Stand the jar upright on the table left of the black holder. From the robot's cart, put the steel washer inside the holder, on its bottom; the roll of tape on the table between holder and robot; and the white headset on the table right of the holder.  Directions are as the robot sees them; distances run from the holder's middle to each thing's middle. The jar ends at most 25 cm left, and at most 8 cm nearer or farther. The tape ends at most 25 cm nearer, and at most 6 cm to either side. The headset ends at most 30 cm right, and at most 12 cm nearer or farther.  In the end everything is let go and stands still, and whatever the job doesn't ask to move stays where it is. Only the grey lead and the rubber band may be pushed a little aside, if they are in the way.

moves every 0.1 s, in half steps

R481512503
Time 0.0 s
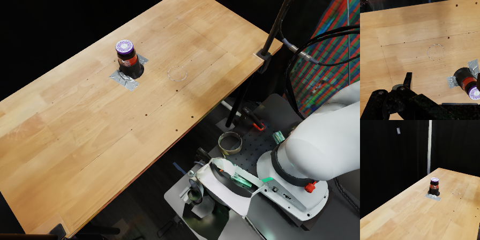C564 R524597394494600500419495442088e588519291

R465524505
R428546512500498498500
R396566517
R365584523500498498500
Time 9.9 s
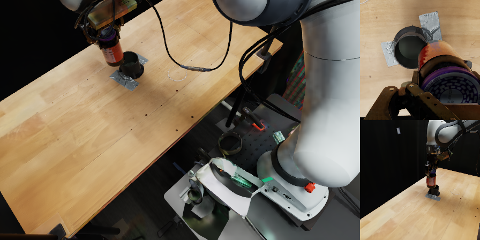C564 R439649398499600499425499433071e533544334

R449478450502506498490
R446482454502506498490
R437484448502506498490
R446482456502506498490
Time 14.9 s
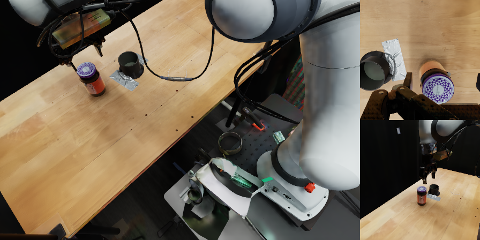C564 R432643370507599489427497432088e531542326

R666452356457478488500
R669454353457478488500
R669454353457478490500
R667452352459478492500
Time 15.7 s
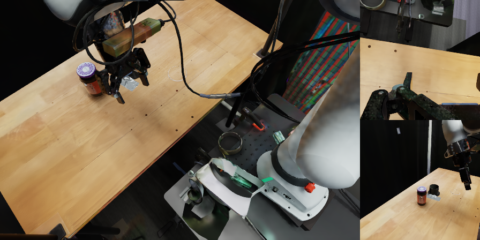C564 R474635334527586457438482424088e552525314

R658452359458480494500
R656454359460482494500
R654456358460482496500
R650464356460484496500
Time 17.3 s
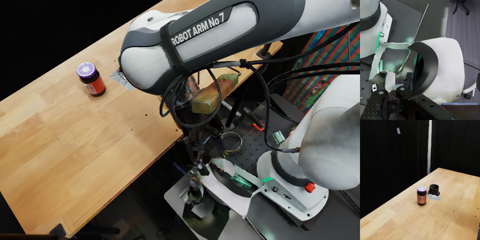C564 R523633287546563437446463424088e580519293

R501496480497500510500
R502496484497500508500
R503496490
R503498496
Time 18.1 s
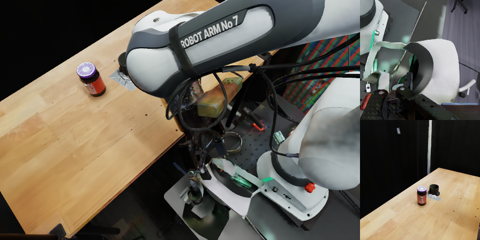C564 R524632285543564436448460425088e583519290

hold
hold
hold
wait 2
R506514487498502500500
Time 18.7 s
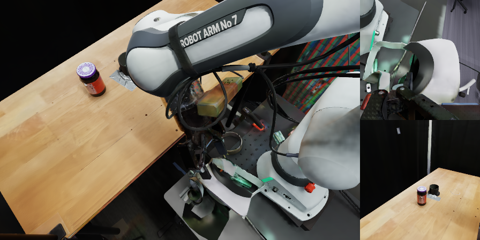C564 R524633285543564436448460425088e583519290

R512528475500504500500
R519540464
R526546459500506500500
R528544460
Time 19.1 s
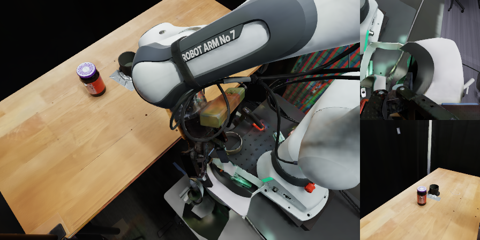C564 R525638281541563434446459427088e583519290

R528540462
R520528471
R518522474
R516518476
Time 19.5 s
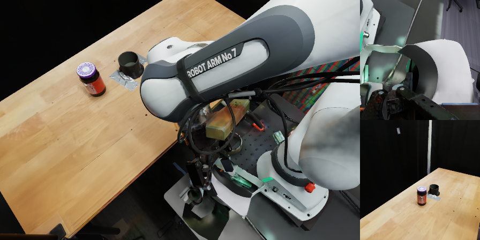C564 R528642277541562433444459428088e582519289

R515518478
R515516480
R515514482
R513514482
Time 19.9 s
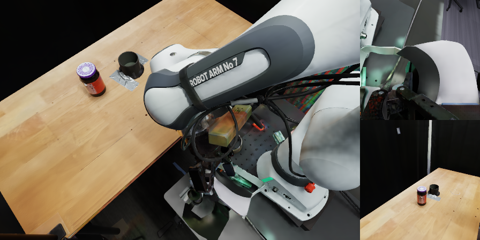C564 R529644275541562433444459428088e583519289

R513514482
R513514482
R512510486
R510506489
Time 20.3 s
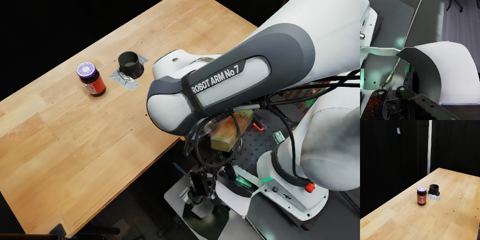C564 R531646273541562433444459428088e583519289

R507502493
R505502493
R505502493
R505500495
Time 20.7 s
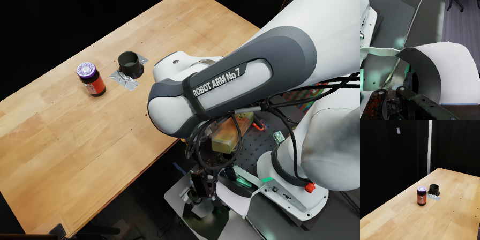C564 R531646272541563434445459427088e583519289

R505498497
R502498500
hold
hold
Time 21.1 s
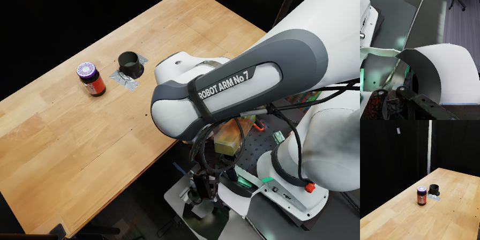C564 R532646272540564434446459427088e585519288

R498500502500500498460
R498500500500500498460
R498500500500500498460
R498500500500500498460
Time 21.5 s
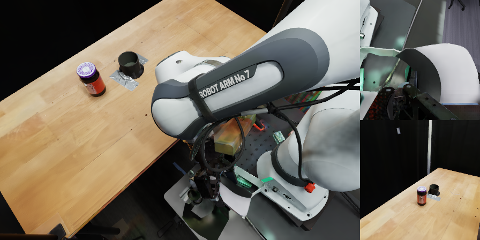C564 R531646272540564434446459427076e585519288

R498500500500500498460
R498500500500500498460
hold
hold
hold
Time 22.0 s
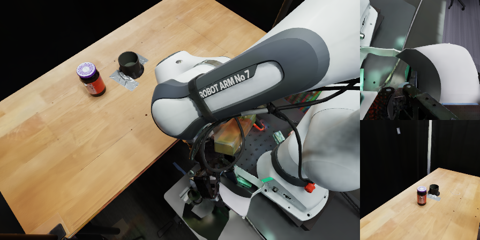C564 R531646272540564434446459427076e585519288

hold
hold
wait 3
R500480500
R500458500
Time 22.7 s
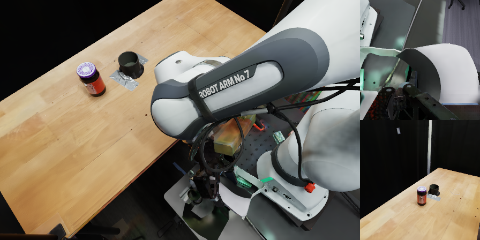C564 R531646272540564434445459427076e585519288

R500428500
R502400500
R503382507
R505374511
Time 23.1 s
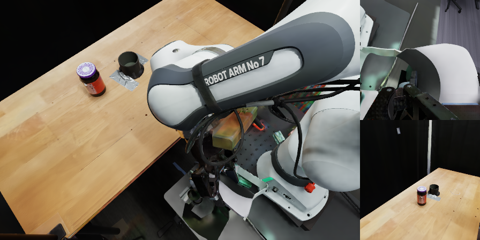C564 R530636271541562433444459428075e590520286

R502386539506488501490
R497398564510480501490
R486420609512470502490
R474438642510466499490
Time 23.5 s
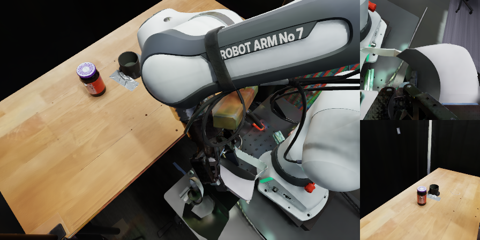C564 R529625281545568442452463420075e594521285

R466452669508460497490
R460462682505456495490
R457468686503452492490
R455470687503450492490
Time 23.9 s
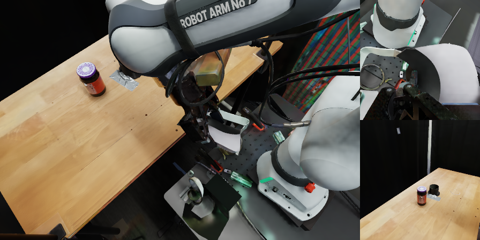C564 R523623306555573458470470409075e583519292

R455472687505450493490
R457474688505450493490
R461478686505450493490
R465484687507452493490
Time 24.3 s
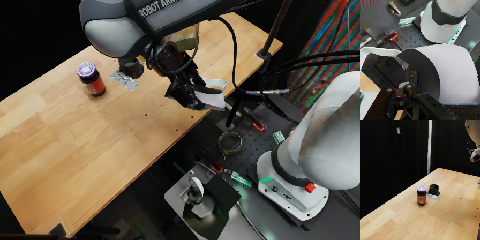C564 R516624332564574477492477403075e568520302

R467494687507452495490
R467502689508452497490
R469514689508450497490
R473522690508450497490
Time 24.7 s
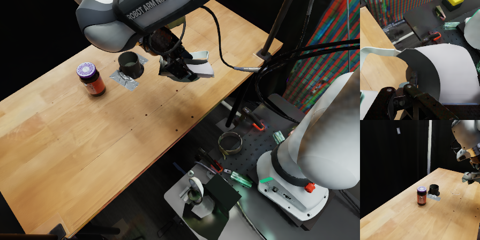C564 R511628358567574498515484403075e558522310

R477528687508452497490
R479534687508452497490
R481534687511452495490
R481534687511452495490
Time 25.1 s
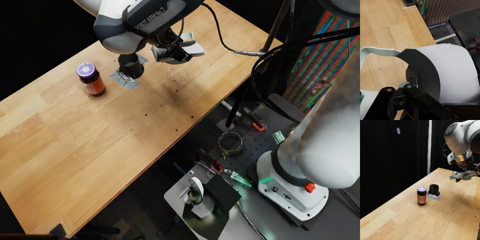C564 R507638383565574519537490408075e551527318

R481534685511452495490
R481534685511452495490
R481534687509454495490
R481536687509458495490
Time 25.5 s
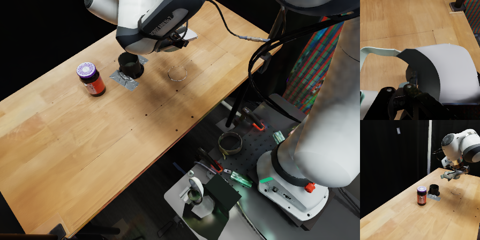C564 R503648408558572538557496418075e545532326

R482540679509460495490
R483542673511460495490
R487546648511460495490
R488546624511462494490
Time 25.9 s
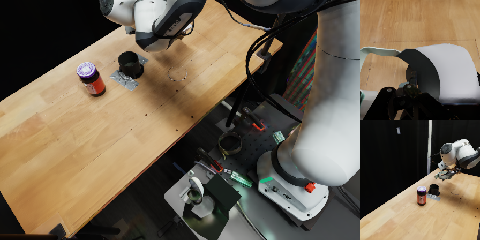C564 R500659429550570552571501430075e540539335

R494548586507474493490
R498550558505484495490
R500542540505492497490
R501534535504496499490
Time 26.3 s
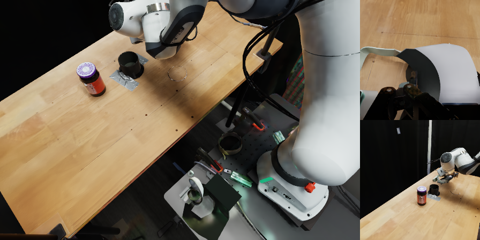C564 R499671434547569556577499436075e536546340

R503522533506498499490
R503516535506498499490
R505506535506498499490
R505502533506498499490
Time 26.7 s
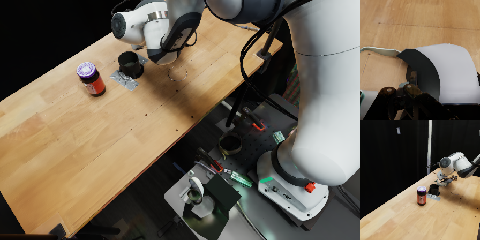C564 R499678434547569555577499436075e533550342

R505496533506498499490
R506492531506498499490
R506492529504498499490
R508498527
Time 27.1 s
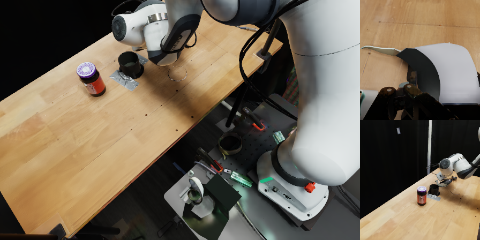C564 R498679435546569556577500436075e533551343

R508496527
R508496525
R508496525
R508496525
R508496525
R508496525
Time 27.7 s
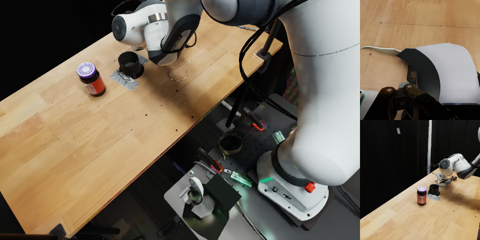C564 R498679436546568557577501436075e532552343

R509496522
R510496516
R507496509
R505496505
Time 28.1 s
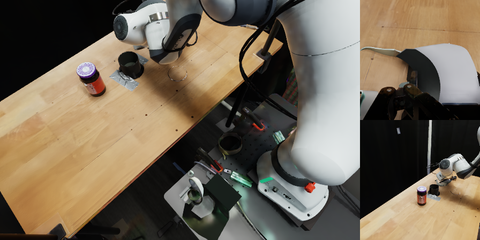C564 R499679438546567558577501437075e532552344

R502496500
hold
R501496496
R499496496
R499496496
R499496496
R499496496
R499496496
R501496496
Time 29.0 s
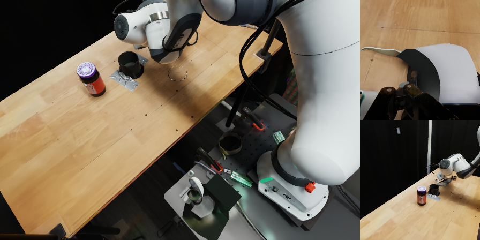C564 R500679439547567558577501437075e533552344

R501498496
R501498496
R501498496
R501498496
R501498496
R501498496
R501498496500500500514
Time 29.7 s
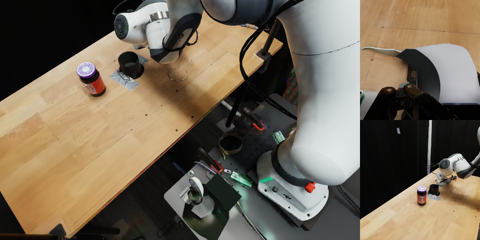C564 R499679439546567557578500437075e533552344

R501498496500500500513
R501498496500500500513
R503498496502500500507
R496488485
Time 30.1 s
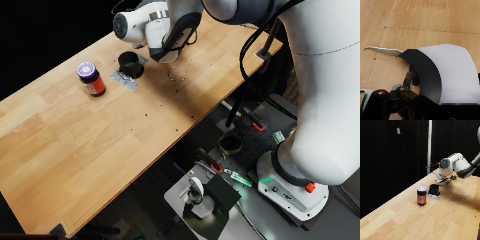C564 R499678438546568558578501437088e533552344

R490478474
R470454453
R459430435
R455420417
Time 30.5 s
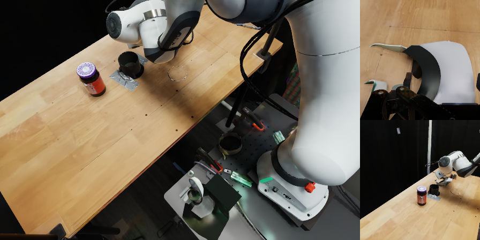C564 R493672434545567559579502438088e534548340

R459416405
R487432383483506504500
R511450364469508508500
R546470351458510512500
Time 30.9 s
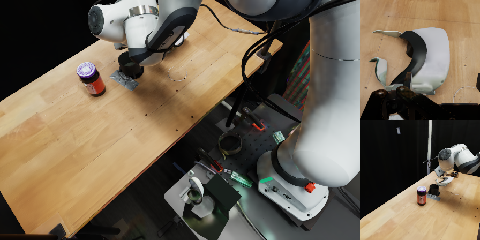C564 R488663417544573553578498437088e538539332

R571484345456510514500
R585496343453510517500
R588506341450510521500
R588508341448510523500
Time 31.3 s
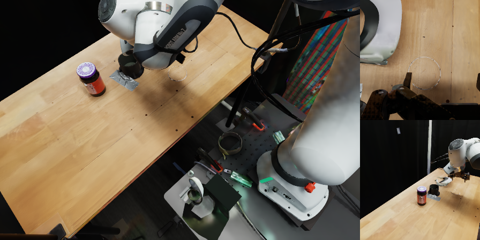C564 R499662394541586531575487435088e549529324

R584506340450510523500
R581506344454508524500
R577506345456508522500
R577512347458508522500
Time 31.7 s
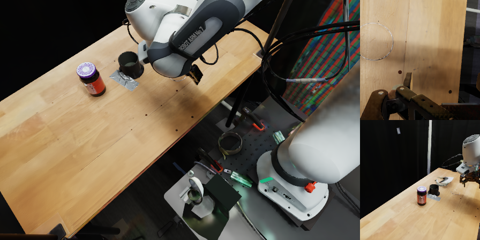C564 R511664371535593506573477436088e560523314

R576516349456510524500
R577528358460510523500
R580536366465510521500
R575548388479506517500
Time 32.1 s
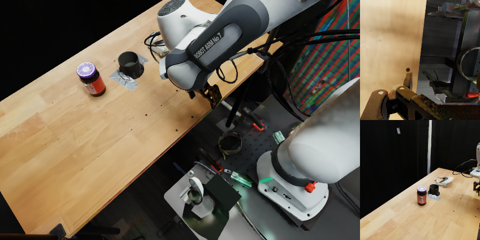C564 R524669348528595484573468440088e568520306

R570558405490506513500
R557558425497504510500
R543554438499504508500
R525540455501504508500
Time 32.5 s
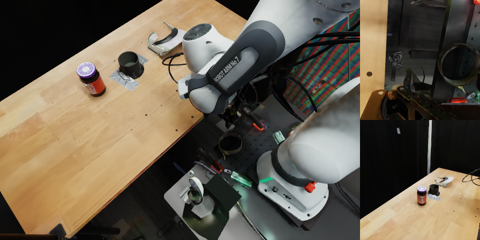C564 R535678336526595481573468440088e570519304

R512530469501504508500
R498516484501504506500
R489508494501502506500
R482502501501502506500
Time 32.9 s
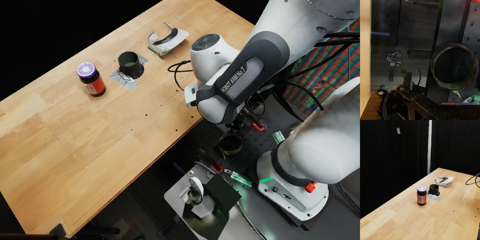C564 R538680333525595481574468440088e570519304

R479500503501504506500
R479500503501504506500
R479500503501504506500
R484500502
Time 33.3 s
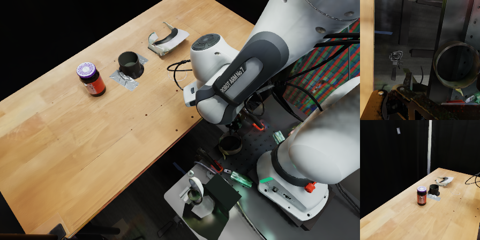C564 R537680333523595481574470439088e570519304

R490500503
R493500503
R497500504
hold
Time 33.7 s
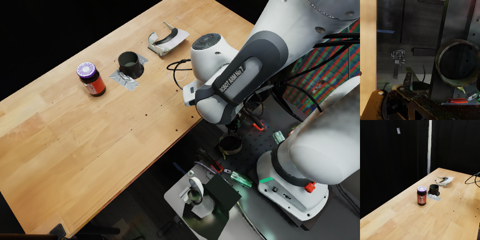C564 R536680333522596481573471439088e570519304

hold
hold
hold
R500518498500500498460
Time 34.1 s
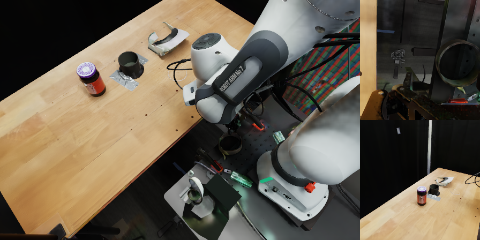C564 R536680333522596481573471439087e570519304

R505534495498500498460
R509550491498500498460
R514556488498500498462
R514550488498500498472
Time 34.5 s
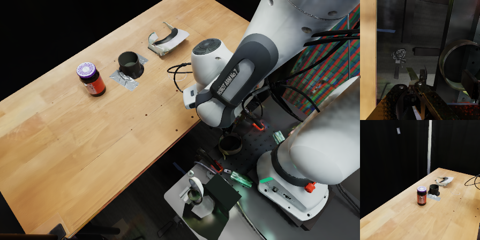C564 R536685332521596481574472439049e566521308

R516544490499500496482
R515538492501500496493
R513532494
R513528496
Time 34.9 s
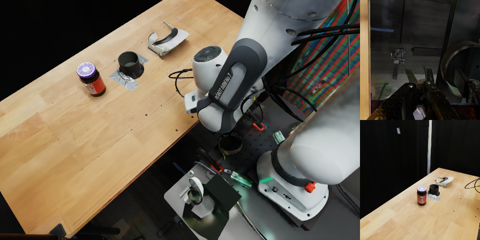C564 R537690331521596481574471439036e561522314

R511526495
R511524495
R511524495
R511522495
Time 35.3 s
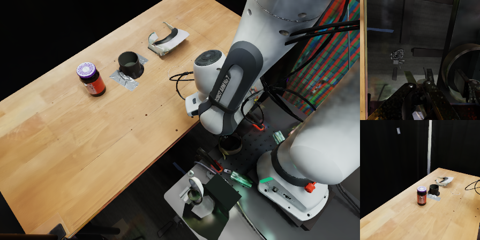C564 R538693331522596481574471439036e558524316

R509516495
R507512497
R505508497
R504506499
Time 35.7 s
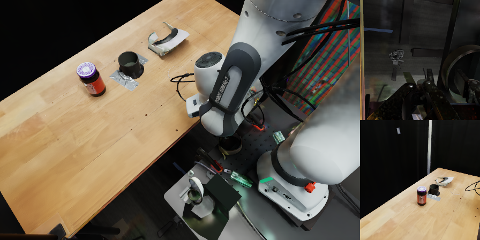C564 R538694331522596481574471439036e557524318

R502506498
R502504498
R502504498
hold
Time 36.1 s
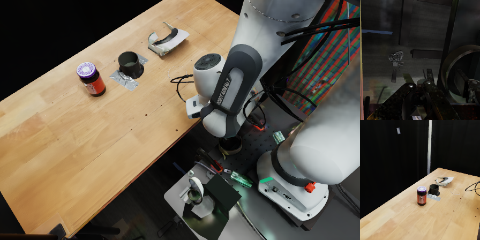C564 R539694330523596481573471439036e556525318

hold
hold
hold
R500500502500500500464
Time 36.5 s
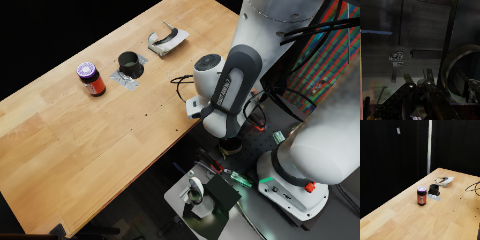C564 R539694330523596481573470439035e556525319

R500500502500500500464
R500500502500500500466
R500500502498500500477
R500500500498500500488
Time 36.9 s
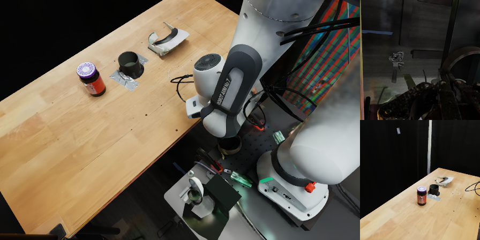C564 R539694331523596481573471438004e556525319

R502500500
hold
hold
hold
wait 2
